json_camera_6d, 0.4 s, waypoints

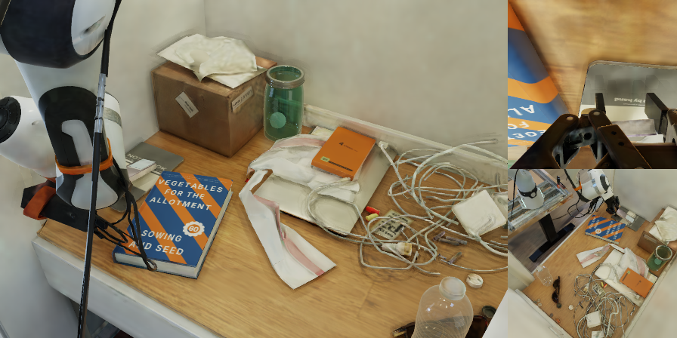R -282 41 965, 18 31 93, -93 -26 27, 44. Camera 662, 0 -78 -62
{"arm": {"position": [-0.282, 0.041, 0.965], "rotation": [-0.326, 0.914, -0.242, -0.927, -0.259, 0.270], "gripper": 0.044}}

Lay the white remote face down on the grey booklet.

{"arm": {"position": [-0.285, 0.048, 0.974], "rotation": [-0.321, 0.909, -0.265, -0.931, -0.252, 0.264], "gripper": 0.057}}
